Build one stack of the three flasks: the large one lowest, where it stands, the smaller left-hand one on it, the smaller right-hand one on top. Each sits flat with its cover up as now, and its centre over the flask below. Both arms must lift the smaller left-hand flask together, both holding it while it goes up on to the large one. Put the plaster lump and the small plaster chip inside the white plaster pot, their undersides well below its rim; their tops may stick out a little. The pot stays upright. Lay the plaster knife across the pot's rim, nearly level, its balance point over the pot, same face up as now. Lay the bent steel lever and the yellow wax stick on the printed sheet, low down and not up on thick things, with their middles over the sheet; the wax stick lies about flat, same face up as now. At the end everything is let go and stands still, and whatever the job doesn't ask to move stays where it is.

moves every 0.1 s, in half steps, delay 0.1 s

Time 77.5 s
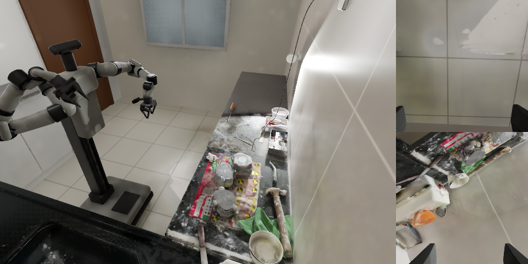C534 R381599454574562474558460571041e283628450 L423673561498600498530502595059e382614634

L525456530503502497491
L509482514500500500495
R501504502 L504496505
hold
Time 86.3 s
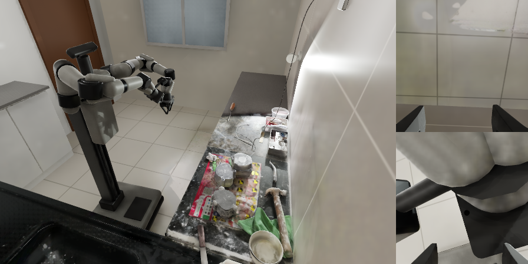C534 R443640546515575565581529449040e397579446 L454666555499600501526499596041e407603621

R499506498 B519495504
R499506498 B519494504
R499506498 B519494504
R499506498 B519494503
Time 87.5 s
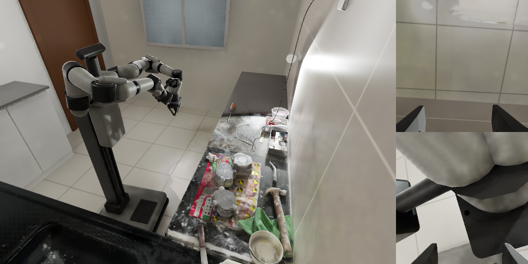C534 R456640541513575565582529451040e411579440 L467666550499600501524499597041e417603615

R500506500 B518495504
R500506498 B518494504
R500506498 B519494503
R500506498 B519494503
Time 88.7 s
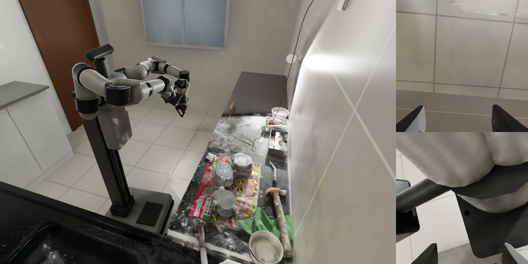C534 R468640536512575566583529452040e426579435 L479666546499600501522499597041e429603610

R500506498 B519495504
R500506498 B519494504
R500506498 B518494503
R500506498 B518494503
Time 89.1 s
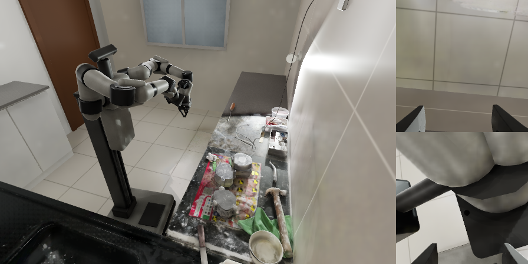C534 R473640535511575566584529453040e431579433 L483666544499600501521499598041e432603608

R500506498 B518495503
R500506498 B519495504
R500506498 B519495504
R500506498 B519494504
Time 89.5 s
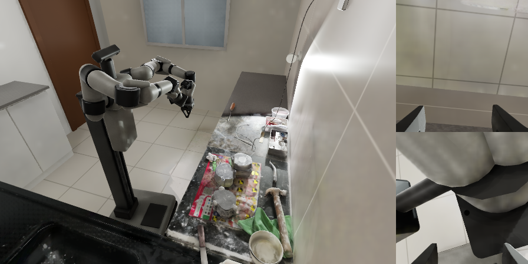C534 R477640534511575566584529454040e436579431 L488666543499600501521499598041e436603606

R500506498 B519494503
R500506498 B518494503
R500506500 B518494503
R500506498 B518495503
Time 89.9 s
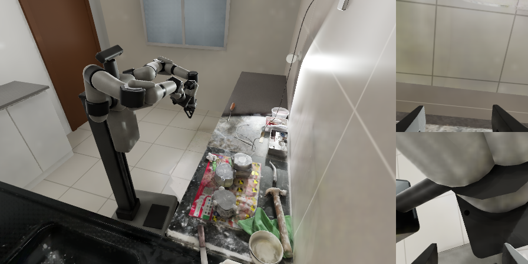C534 R481640532511575566584529454040e441579429 L492666541499600501520499598041e440603604

R500506498 B518495504
R500504498 B519495504
R500506498 B519495504
R500506498 B519494503
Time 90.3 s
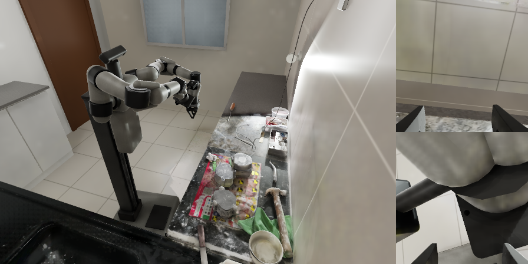C534 R485640531510575566585529455040e446579428 L496666540499600501519499598041e444603603

R500506500 B519494503
R500506498 B518494503
R500506498 B518494504
R500506500 B518495504
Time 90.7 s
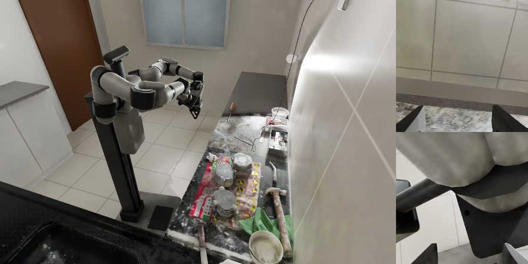C534 R490640529510575566585528455040e451579426 L500666539499600501519499598041e447603601

R500506498 B518495503
R500506498 B519495503
R500506498 B519494503
R500506498 B519494503
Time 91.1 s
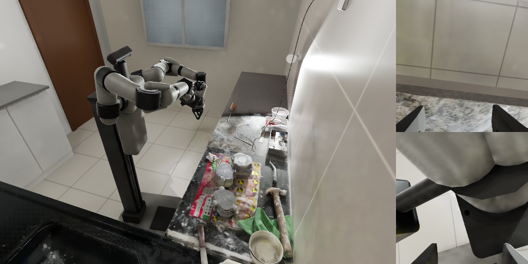C534 R495640528509575566585528456040e457579424 L505666537499600501518499598042e452603599

R500506500 B519494504
R500506498 B518494504
R500506498 B518495504
R500506498 B518495503
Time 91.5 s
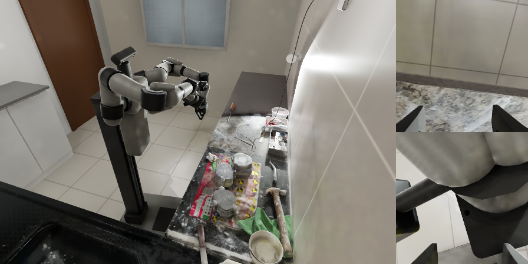C534 R498640527509575566586528457040e462579423 L509666536499600501517499599042e455603598

R500506498 B518495503
R500506498 B519494503
R500506498 B519494504
R500506500 B519494504
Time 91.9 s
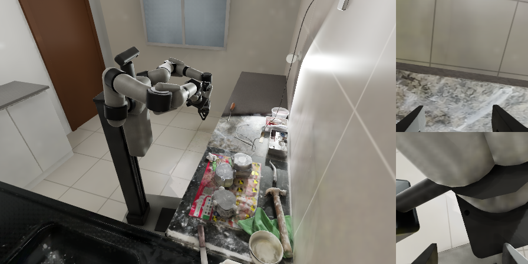C534 R503640525508575566586528457040e467579421 L513666535499600501517499599042e459603596

R500506498 B518494503
R500506498 B518495503
R500506498 B518495503
R500506498 B518495504
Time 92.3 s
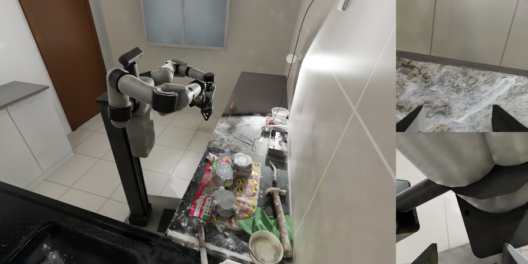C534 R507640524508575566586528458040e472579420 L517666534499600501516499599042e463603594

R500506498 B519495504
R500506498 B519494504
R500506498 B519494503
R500506498 B518494503
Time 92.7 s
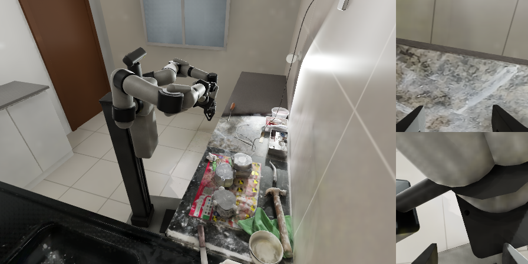C534 R511640523507575566586528459040e477579418 L522666533499600501515499599042e466603593

R500506498 B518494503
R500506500 B518495503
R500506498 B518495504
R500506498 B519495504
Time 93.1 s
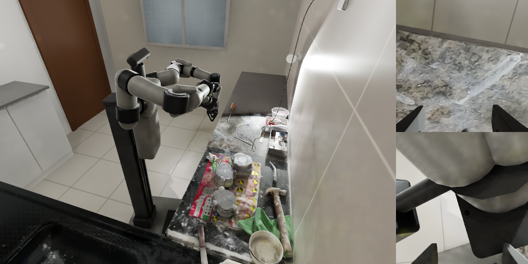C534 R516640522507575566587528459040e482579417 L526666532499600501514499599042e470603591

R500506498 B519494504
R500506498 B519494503
R500506498 B518494503
R500506498 B518494503
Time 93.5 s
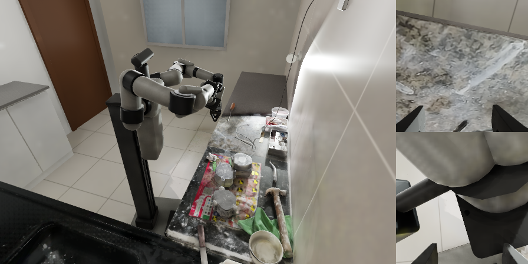C534 R520640520506575566587528460040e487579415 L530666531499600501514499599042e474603590

R500506498 B518495504
R500506498 B518495504
R500506498 B519495504
R500506498 B519494503
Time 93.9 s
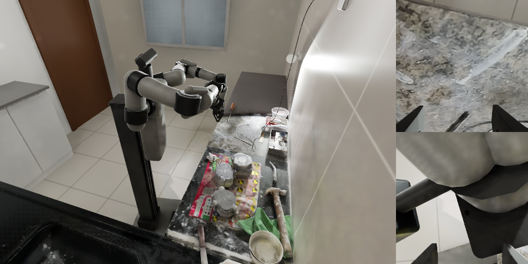C534 R525640519506575566587528461040e492579414 L534666530499600501513499599042e478603589

R500506500 B519494503
R500506498 B518494503
R500506498 B518494504
R500506498 B518495504
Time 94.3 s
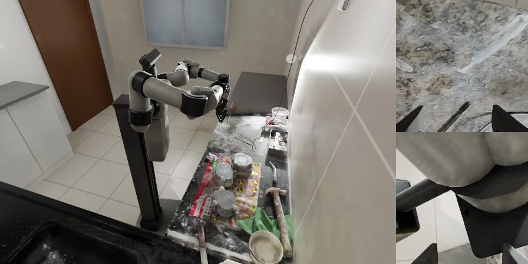C534 R529640518505575566588528461040e497579413 L539666528499600501512499599042e482603587

R500506498 B518495503
R500506500 B518495503
R500506498 B514496502
R500506498 B509497501
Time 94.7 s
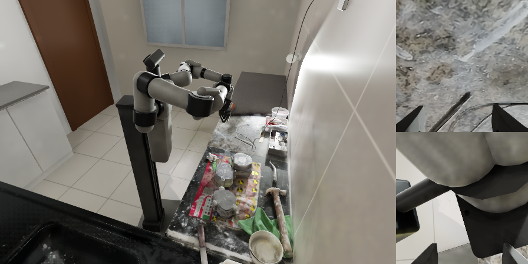C534 R533640517505575566588528462040e502579412 L543666527499600501512499599042e486603586

R500506498 B504498501
R500506498
R500506498
R500506500
R494508485
R488512469
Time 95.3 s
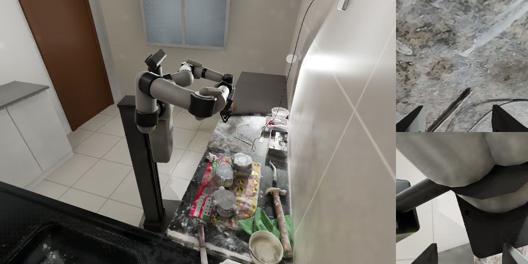C534 R535640517505575567588528462040e503579410 L544666527499600501511499599042e487603585

R476522436
R468532413e442490434 L501504508
R477544404480502500500e453476459 L499508510
R483556407460502499500 L499508508
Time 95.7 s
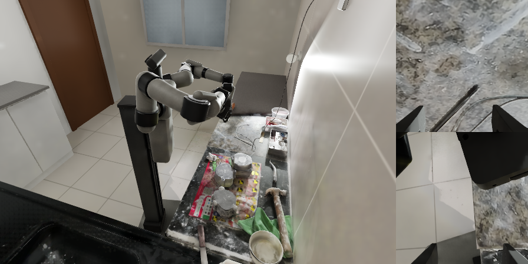C534 R528646504502577564587530461040e498578404 L544665525500600498512502599042e487603585

R482568412443500499500 L499508508
R483580409437500499500 L499506506
R484584411438498501500 L500504504
R484580413440498501500e527474573
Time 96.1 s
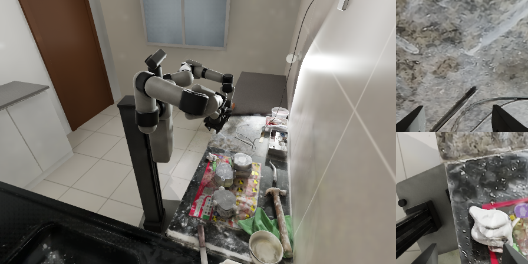C534 R523662485500596529587514453040e497574407 L544665526500600499512501599042e487603585

R489572437454498499500e525476574
R499562460470498498500
R511548491487500495500
R508542497e511496541
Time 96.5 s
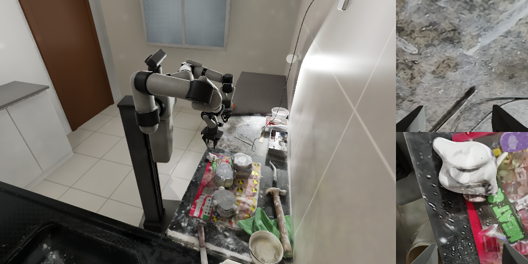C534 R519677473497600500588503452040e502572419 L544665526500600500512500599042e487603585

R511518505e503492524
R507502505
R506496503
R506496503
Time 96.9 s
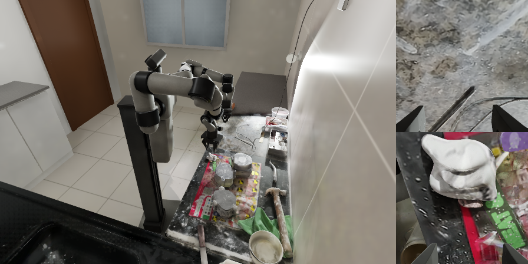C534 R519681472499600498588500452040e504572424 L544666526500600500512500599042e487603585

R506496503
R506496503
R504498504
R504498502
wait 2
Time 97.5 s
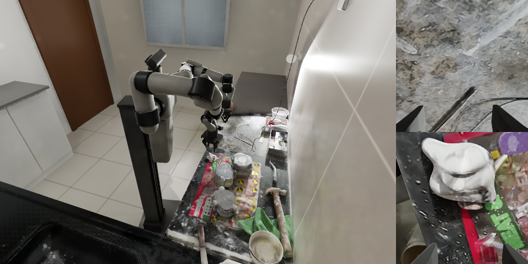C534 R520681472499600499588500452040e504572424 L544666526500600500512500599042e487603585

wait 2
R498512496
R497526494
R492552487
R488572479e517524526
R486572487e519520538
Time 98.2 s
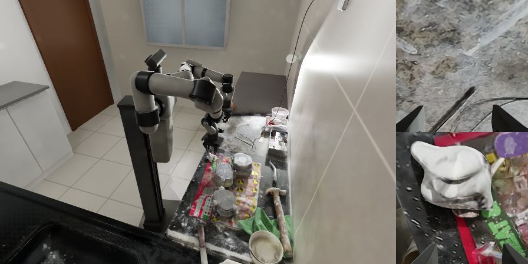C534 R520687471499600500587501450040e505574424 L544666526500600500512500599042e487603585

R492560501
R499538512
R492530503
R496522496e505502524
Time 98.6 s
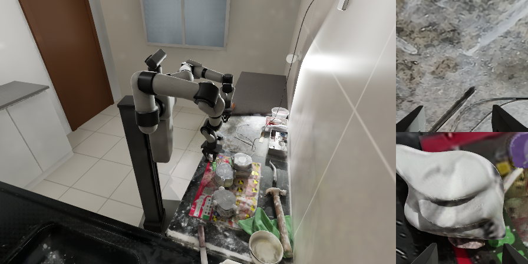C534 R519697470499600500587501450040e508578429 L544666526500600500512500599042e487603585

R500520498e503498528
R494512501
R500506500
R500506500500500500495
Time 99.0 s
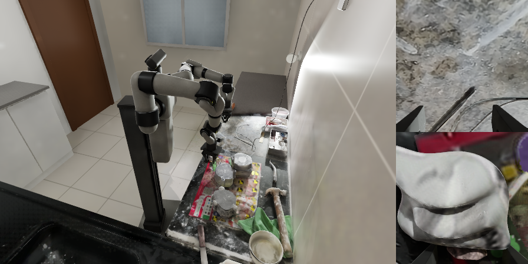C534 R519699470500600499587500451040e509579432 L544666526500600500512500599042e487603585

R500506498500500500495
R498506500500500500494
R496506500500500500494
R494506501502500500495
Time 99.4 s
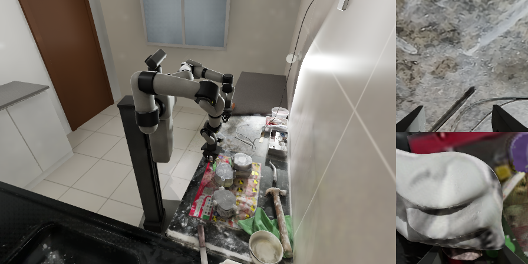C534 R520699470500600499587499451033e509579432 L544666526500600500512500599042e487603585

R494506501502500502494
R494506503500498502495
R492506503500498502495
R494506501500498502507
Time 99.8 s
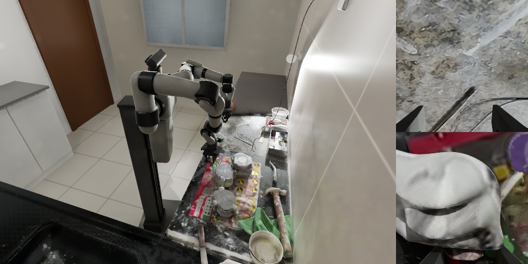C534 R520699470500600499587499450032e509579432 L544666526500600500512500599042e487603585

R494506501
R494506501
R492506503
R494506501
R494506501
R494506501
R494506501
R494506501
R492506501
R494506501
R494506501
R494506501
R496500500500500500514
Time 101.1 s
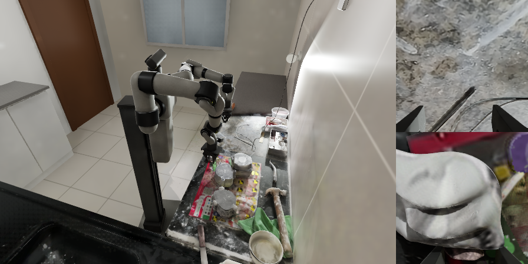C534 R520699470500600499587499451031e509579432 L544666526500600500512500599042e487603585

R498494500
R496494498500506500500
R490496497500512500494
R491498495498510500494e497490508
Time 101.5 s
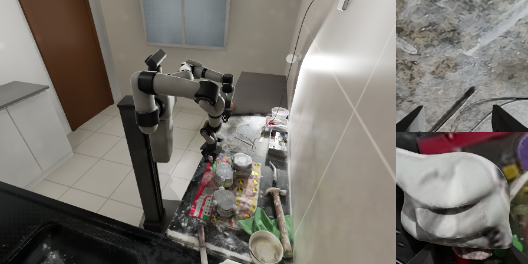C534 R519699470499600500585501448042e509578432 L544666526500600500512500599042e487603585

R492500499498502500494e497490512
R494500499
R494502501
R494502499
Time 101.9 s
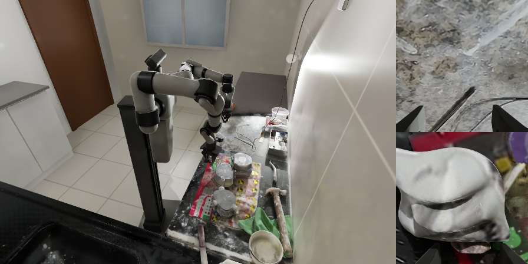C534 R519698470499600500583500445036e508577432 L544666526500600500512500599042e487603585

R494502499
R496502498
R496502500
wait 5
R500506500500500500495
R500510500500500500495
R502508500
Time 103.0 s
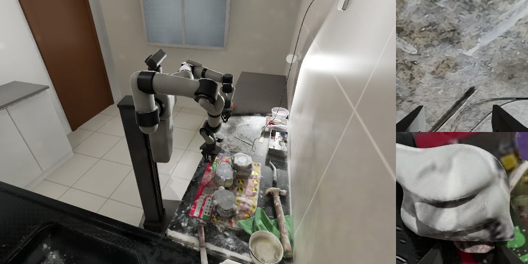C534 R518699470499600499584501445032e509577433 L544666526500600500512500599042e487603585

R506504499
R506504499500500498495
R506504499500500498495
R504502500502500498490
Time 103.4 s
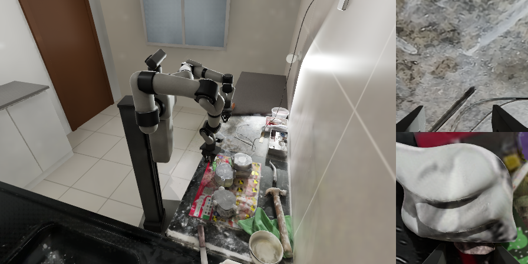C534 R518699470499600499584500445028e509578433 L544666526500600500512500599042e487603585

R502502502502500500490
R502502502502502500490e499496508
R500502502500502500490e499496508
R500502502500500500495
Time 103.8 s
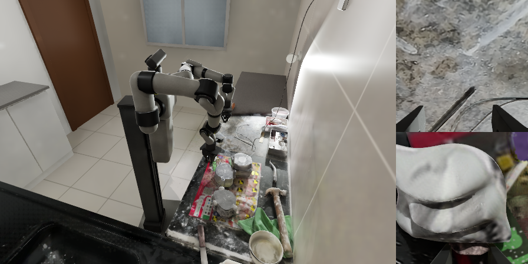C534 R518699469500600499584499446022e509577433 L544666526500600500512500599042e487603585

R500502502500500502495
R500502502500500502495
R500502502502500500505
hold
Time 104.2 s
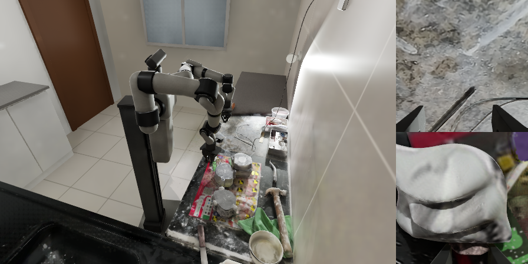C534 R518699469500600499584499446022e508577434 L544666526500600500512500599042e487603585

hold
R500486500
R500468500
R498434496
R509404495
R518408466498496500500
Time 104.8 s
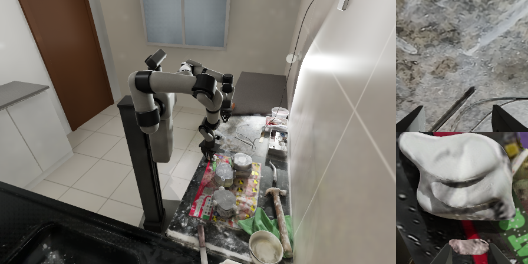C534 R517692470499600500584501446022e505571432 L544666526500600500512500599042e487603585

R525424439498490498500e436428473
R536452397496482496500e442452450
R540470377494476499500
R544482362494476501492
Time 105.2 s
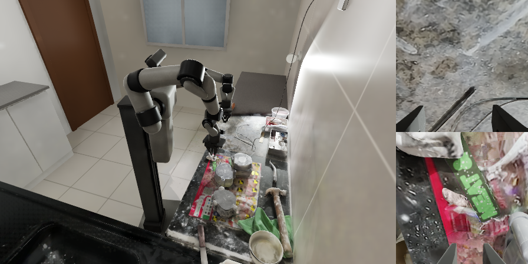C534 R522679457500600499590500457016e494559426 L544666526500600500512500599042e487603585

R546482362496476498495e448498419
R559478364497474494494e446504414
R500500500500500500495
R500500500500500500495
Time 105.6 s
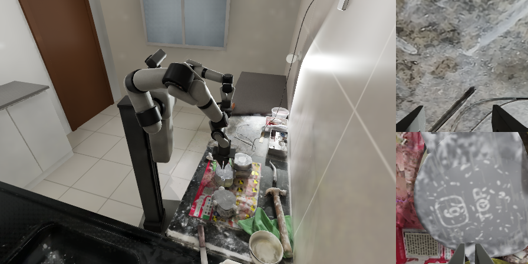C534 R530677430501600493595497468000e485558413 L544666526500600500512500599042e487603585

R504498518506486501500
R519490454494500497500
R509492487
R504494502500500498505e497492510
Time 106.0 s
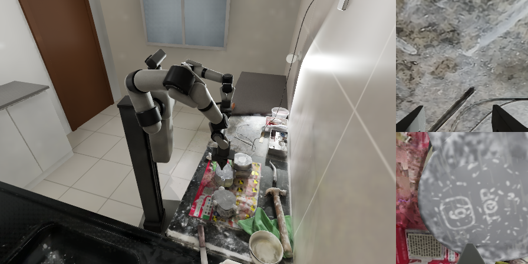C534 R530678433499600496597500474000e486559412 L544666526500600500512500599042e487603585

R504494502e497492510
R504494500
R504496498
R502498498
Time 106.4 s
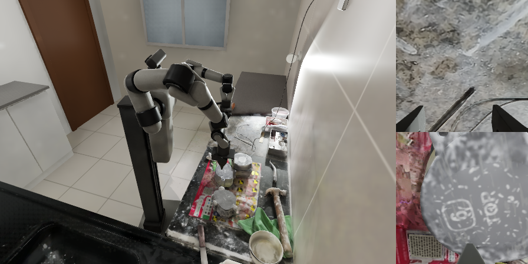C534 R530677434499600496597500475000e486558413 L544666526500600500512500599042e487603585

R499500510500496498514
R495500523500490498507
R484502550502478500508e507510493
R474504573502470502500e513514492
R469506596504462502513
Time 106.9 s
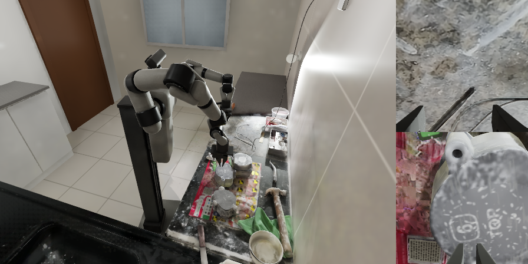C534 R529676440502600496599498484009e486558414 L544666526500600500512500599042e487603585

R457510600502456502511
R463508601502456502514
R472504590502462500509e533516522
R479504559502474500508e523518509
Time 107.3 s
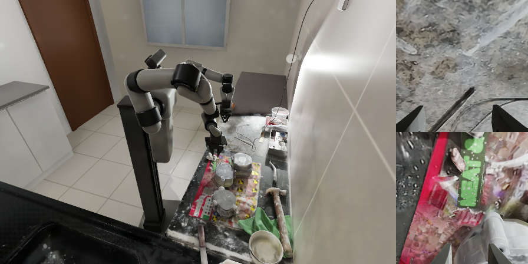C534 R524677458502600498599498511024e491559418 L544666526500600500512500599042e487603585

R477506541502482504500
R486506516498490502500
R489504507
R492502503
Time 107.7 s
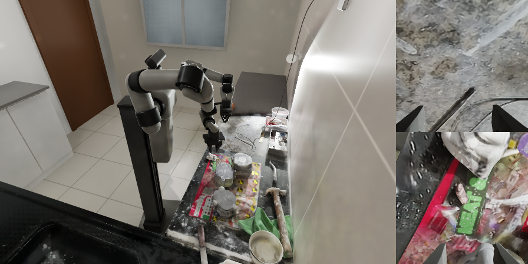C534 R522677465502600499598498521029e494561420 L544666526500600500512500599042e487603585

R492502503
R492502503
R492502503
R494502503
hold
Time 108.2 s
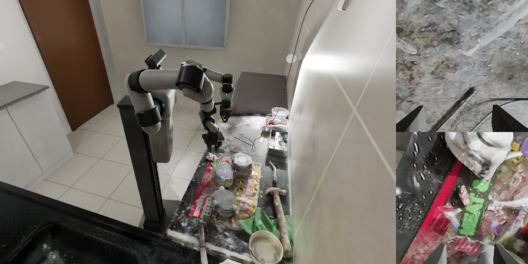C534 R521677465502600499598498521029e494561420 L544666526500600500512500599042e487603585

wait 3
R500510498500492500500
R500520498502486502500
R497542494502472504500
R503558490500462502500
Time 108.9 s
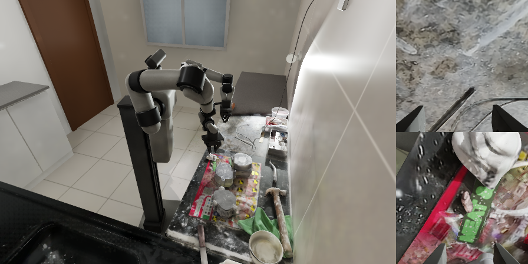C534 R521680466501600500595499530029e496562421 L544666526500600500512500599042e487603585

R503556490498464502495
R502548498500468502495e523538491
R504546498500482500500e524550481
R501554494
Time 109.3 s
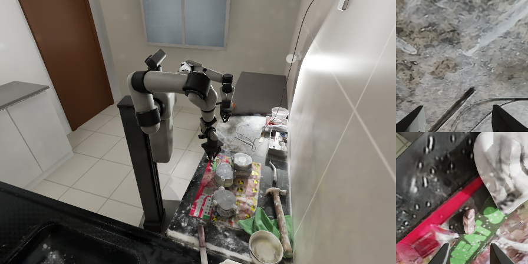C534 R520691465500600499585500553024e500568422 L544666526500600500512500599042e487603585

R506542495
R508532499
R508524499e508530485
R509522495e506530481
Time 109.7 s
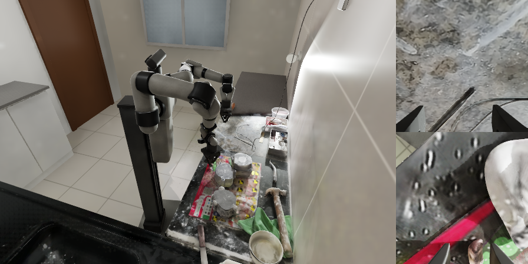C534 R520698465499600499584501554024e504576420 L544666526500600500512500599042e487603585

R506512495
R506508495
R505506495502502500476
R505506495500502500476
